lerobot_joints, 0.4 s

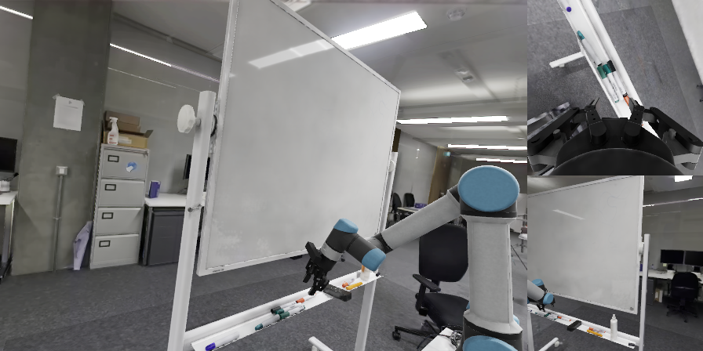R joints -168 -80 125 -157 -88 -53, 490 254 112, 35 12 -93, 86 -42 27, 58. Camera -119 1051 568, 78 -63 -6, -61 -78 15
{"j1.pos": -167.8, "j2.pos": -80.0, "j3.pos": 125.3, "j4.pos": -156.8, "j5.pos": -87.6, "j6.pos": -53.4, "grip.pos": 68}

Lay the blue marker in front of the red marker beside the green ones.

{"j1.pos": -148.7, "j2.pos": -64.6, "j3.pos": 103.0, "j4.pos": -142.8, "j5.pos": -94.7, "j6.pos": -52.2, "grip.pos": 38}
